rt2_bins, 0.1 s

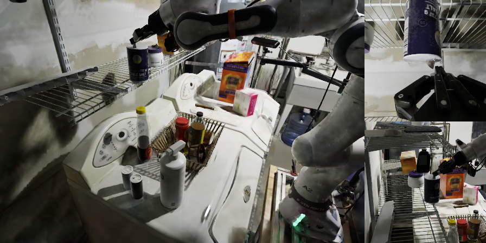R 747 10 476, 86 1 -52, -1 100 0, 0. Camera 246 650 627, 34 -77 -54, -90 -43 5

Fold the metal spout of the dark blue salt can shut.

0 128 126 128 128 128 128 255
